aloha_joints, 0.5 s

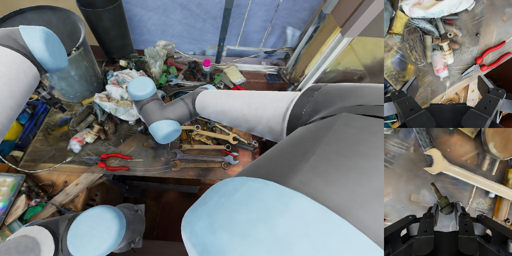R joints -151 -80 123 -133 -90 15, 338 111 72, 0 0 -100, 25 -97 0, 24. L joints -172 -103 113 -100 -90 49, 371 414 264, 0 0 -100, -66 -75 0, 85. Camera 18 1 706, 47 -5 -88, -7 -100 3
[-3.007, -1.792, 1.975, -1.753, -1.572, 0.847, 1.00, -2.633, -1.394, 2.145, -2.321, -1.573, 0.257, 0.29]

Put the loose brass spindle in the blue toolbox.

[-3.007, -1.792, 1.975, -1.753, -1.572, 0.847, 1.00, -3.063, -1.712, 2.329, -2.188, -1.573, 0.266, 0.00]
